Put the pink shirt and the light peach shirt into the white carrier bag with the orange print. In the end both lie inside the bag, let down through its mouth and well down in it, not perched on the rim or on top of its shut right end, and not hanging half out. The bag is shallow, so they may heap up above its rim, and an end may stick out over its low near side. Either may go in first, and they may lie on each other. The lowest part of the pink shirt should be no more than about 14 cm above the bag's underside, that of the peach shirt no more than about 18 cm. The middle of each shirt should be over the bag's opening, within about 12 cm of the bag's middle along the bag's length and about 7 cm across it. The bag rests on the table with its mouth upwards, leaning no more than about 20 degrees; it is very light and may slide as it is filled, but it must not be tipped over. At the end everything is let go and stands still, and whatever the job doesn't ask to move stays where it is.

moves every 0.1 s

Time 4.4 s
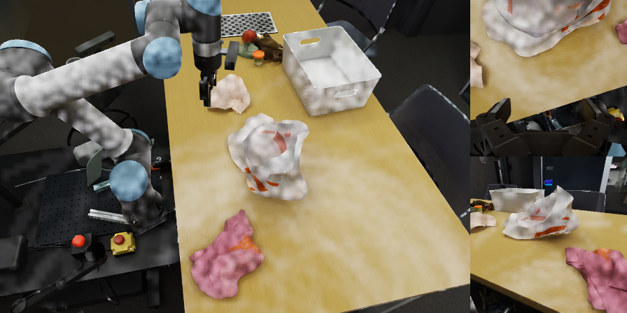C554 R481660428497600500486500401085

R503503504500497500500
R511513515500489500500
R521528532500477500500
R526545550500466500500
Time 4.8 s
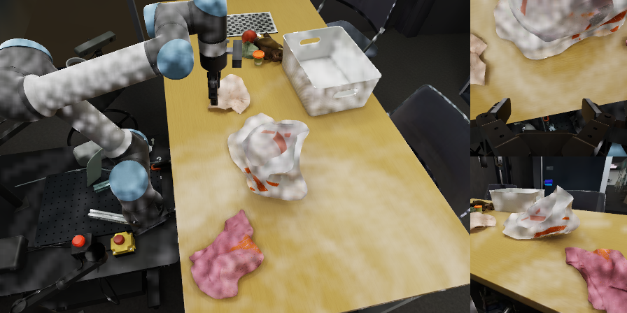C554 R486666436498600500503500400085

R525559566500457500500
R517571578501452500500
R505578585501449500500
R490581585500449500500
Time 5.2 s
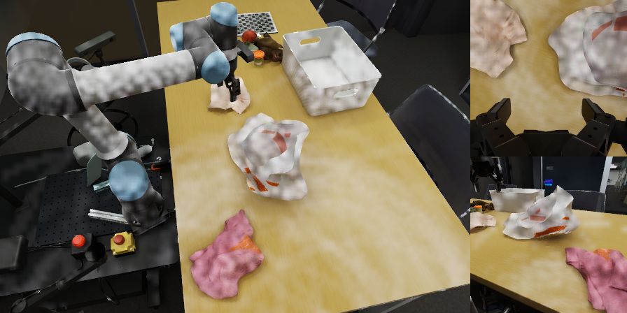C554 R492686459499600500552501414085

R478579579500452500500
R471571567500458500500
R471558551500468500500
R478538531499479500500
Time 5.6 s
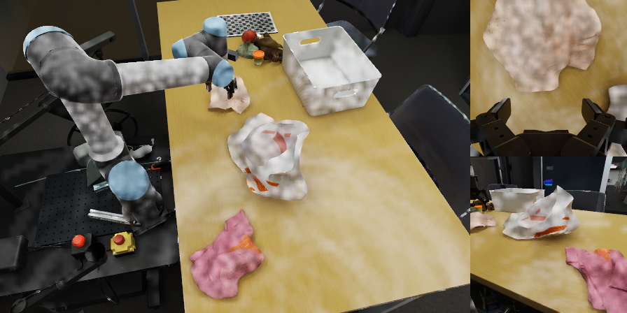C554 R483712486500600501590500456085

R488519512499491500500
R496507501
R498503498
R498503499
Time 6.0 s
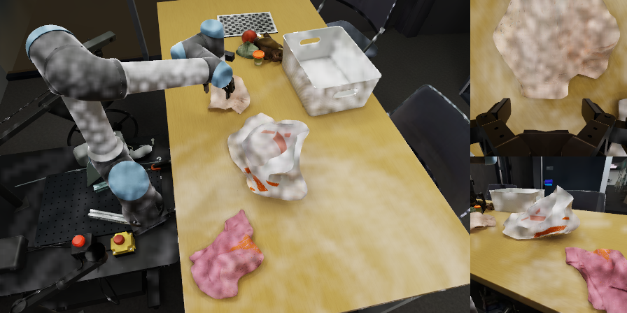C554 R481715488501600500592500460085

R498503498
R498503498
R499502499
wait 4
R500506500
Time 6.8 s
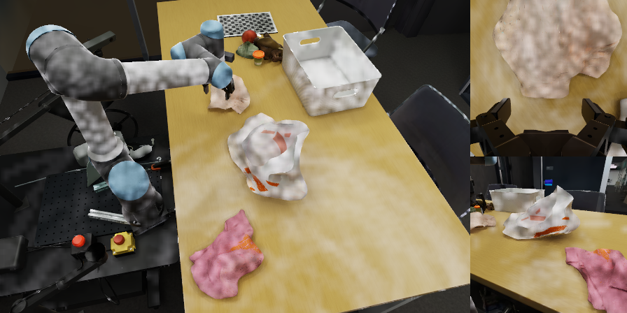C554 R481716488500600500592500460085

R500512501500499500500
R500517501
R500517501
R500517501500499500500
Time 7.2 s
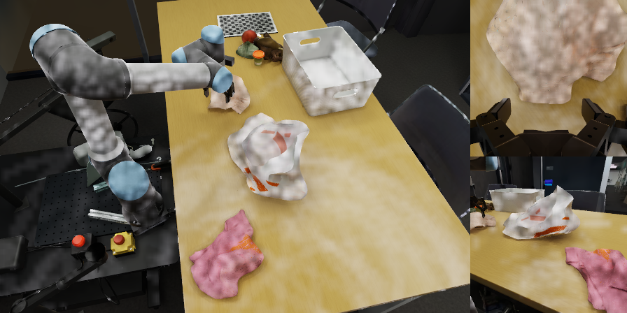C554 R481721488500600500592500461085

R500518501
R500514501500498500500
R500513501
R500514501
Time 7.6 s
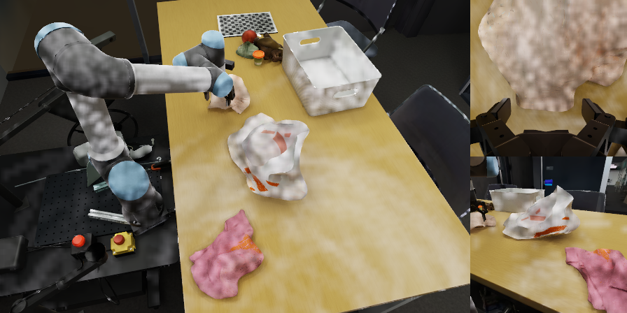C554 R481726489500600500593500462085

R500517500
R499517500
R499510500
R499509500
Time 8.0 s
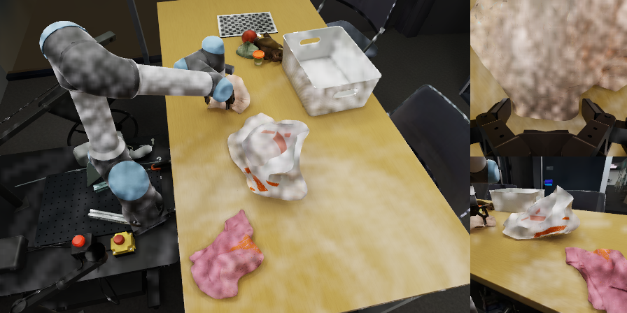C554 R481730489500600500593500463085

R498509500
R499512500
R499511500
R500508500
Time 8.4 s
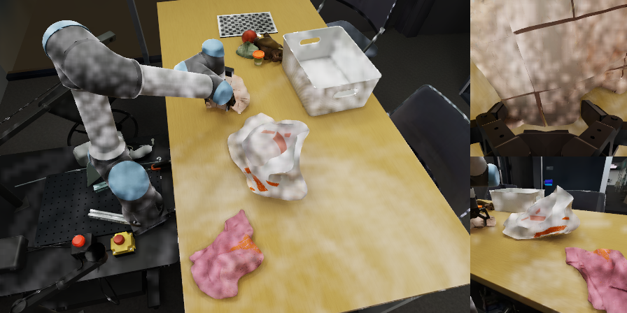C554 R481733489501600500593500463085

R499504500500500501485
R499502500500500501485
R499501500500500501485
R500501500500500500493
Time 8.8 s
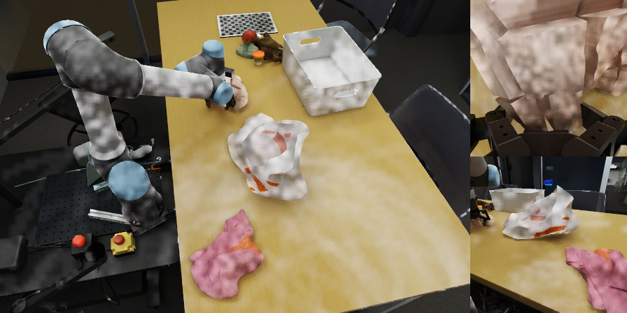C554 R480734489500600500593500463072

hold
hold
hold
hold
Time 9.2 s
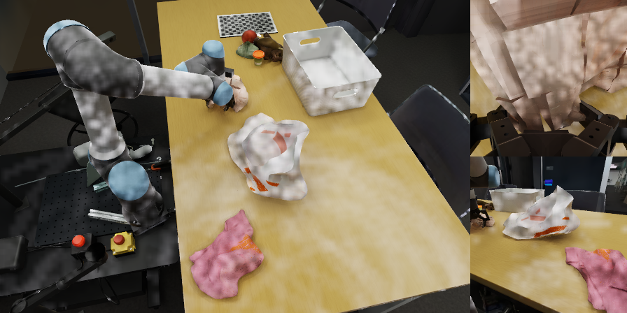C554 R480734489500600500593500463070

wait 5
R500499500
hold
R500498500
R501492500
R501486500
R501481501
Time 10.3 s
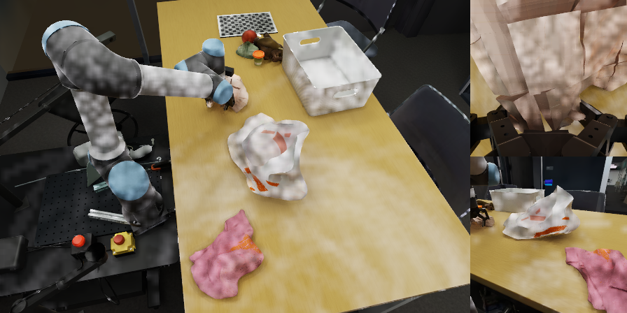C554 R480732489500600500593500463070

R501481501
R501481501
R501487501
R501492501
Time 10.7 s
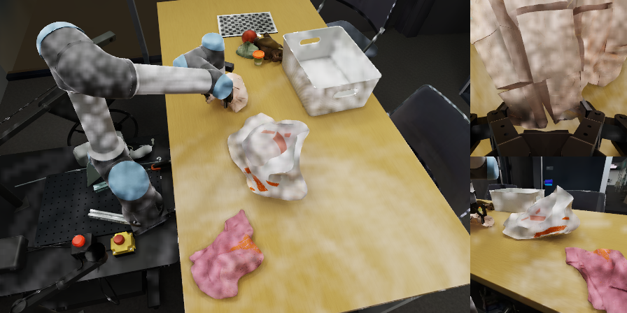C554 R480727489500600500593500463070

R501497501
R501497501
R500498501
hold
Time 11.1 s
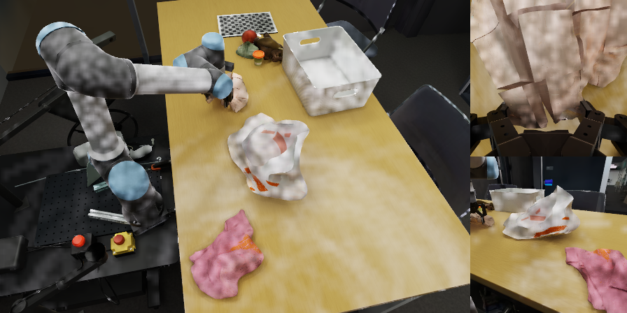C554 R480727489500600500593500463070

hold
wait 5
R500506500
R500512500
R500515500
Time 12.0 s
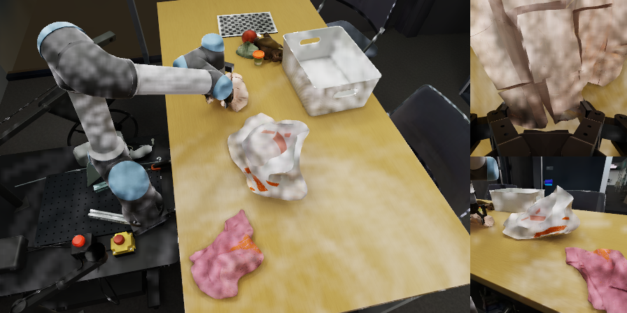C554 R481729489500600500593500463070

R500517499
R499518499
R499515498
R499510499499500501515
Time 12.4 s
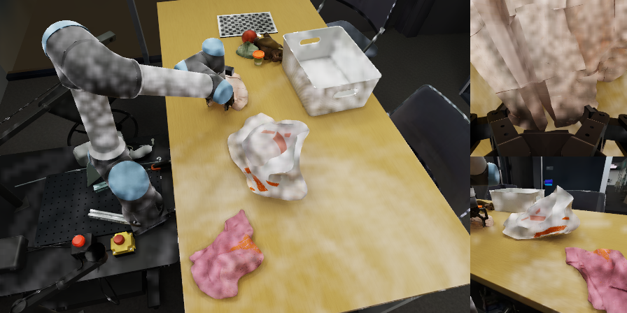C554 R481732489501600501593500463070

R499507499499500501515
R499507502499500501515
R500505505
R500504506
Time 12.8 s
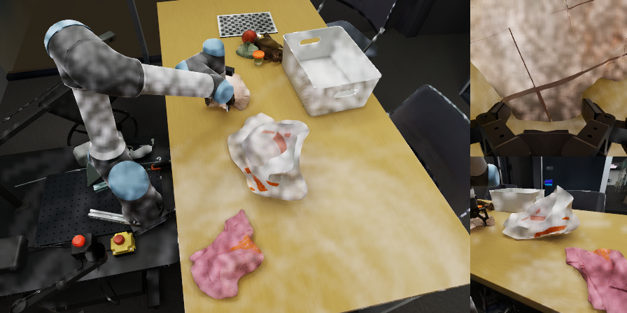C554 R481734491500600500593500463085

R500503505
R500503502
R500502500
R500502499500500500488
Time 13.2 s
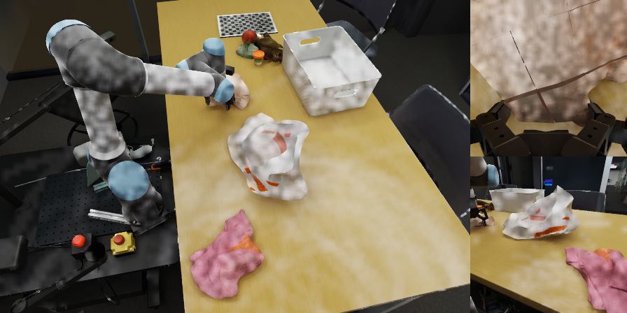C554 R481734492500600500593500463085

R500501499500500500488
R500500500500500500477
R500499499499500500483
R500498499500500500471
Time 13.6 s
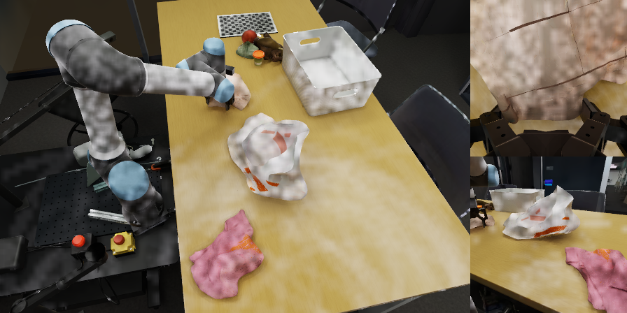C554 R481734492500600500593500463078

R500497499500500500471
R499496500500500500460
R499496499499500500460
R500496500500500500460
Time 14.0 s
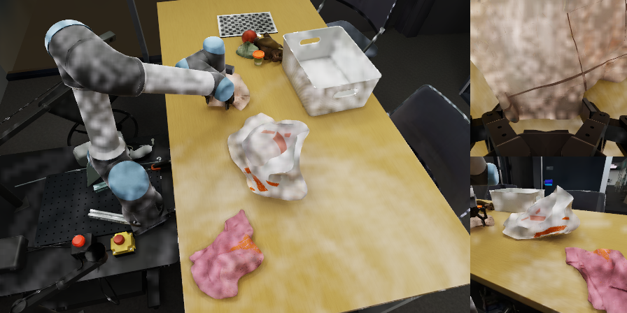C554 R481733491500600500593500463077

R500496500
R500496500
R501496500
R501497500
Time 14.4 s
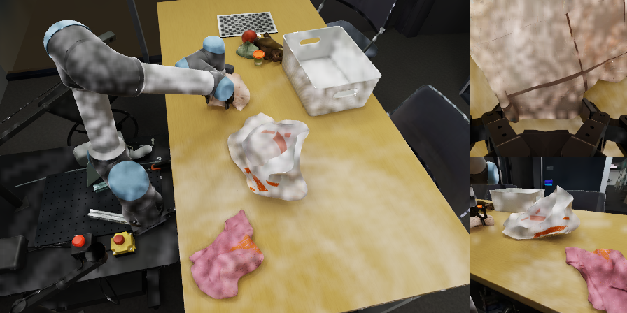C554 R481732491500600500593500463077

R501497500
R501492500
R501486500
R501482500
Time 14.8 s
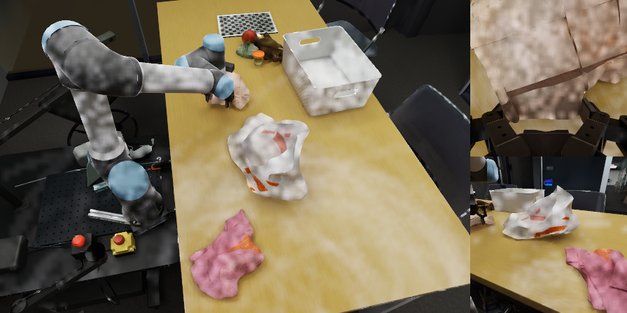C554 R481730492500600500593500463077

R500482500
R501484500
R501490500
R501495500
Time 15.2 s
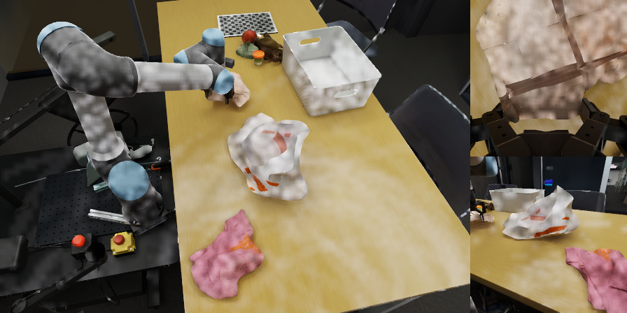C554 R481725491500600500593500463077

hold
hold
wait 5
R501494499
R502488498
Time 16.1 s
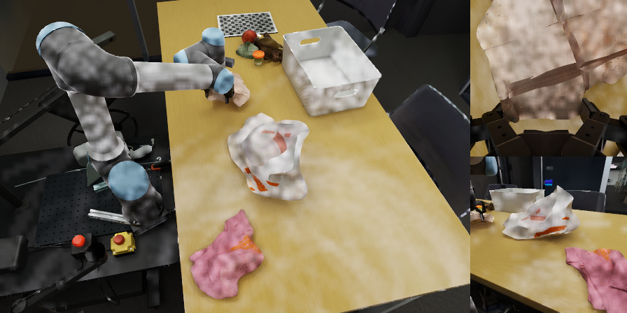C554 R481723491500600500593500463077

R502483497
R502483497
R502484497
R502484497
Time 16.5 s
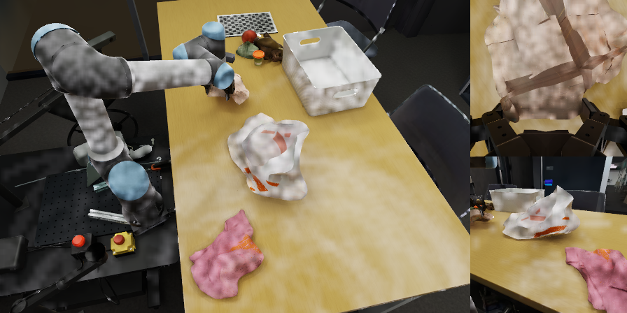C554 R482717490500600500593500463077

R502484497
R502486498
R501492499
R500498500
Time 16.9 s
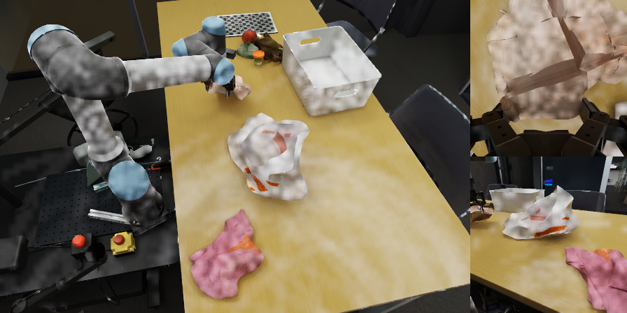C554 R482713490500600500593500463077

hold
hold
hold
R503492496500503500490
R509469488501512499490
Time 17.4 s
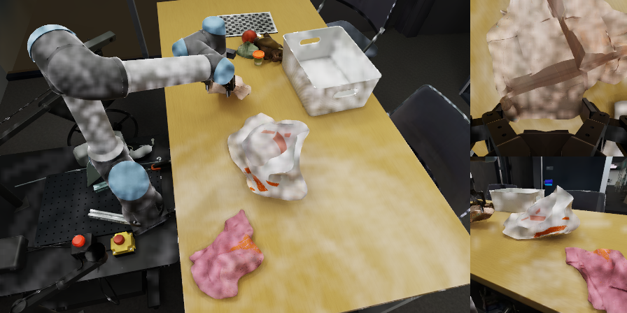C554 R482713489500600500593500462077

R516438474502524498490
R517411460503534497490
R512397447503540496490
R502394440503542496490
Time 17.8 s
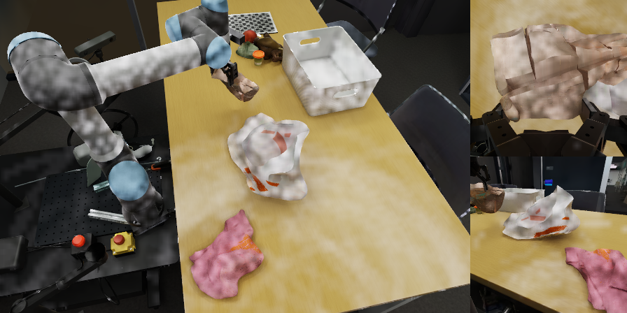C554 R488686477503600502573499432077

R491403440503540496490
R485422449504533497490
R486450466503521498490
R493477484501510499490
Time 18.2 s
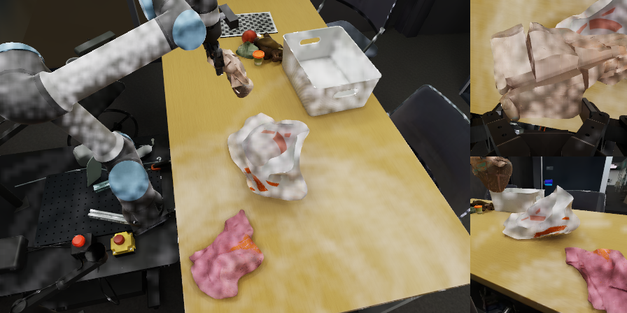C554 R483655458509600504537500407077

R498494496
hold
hold
hold
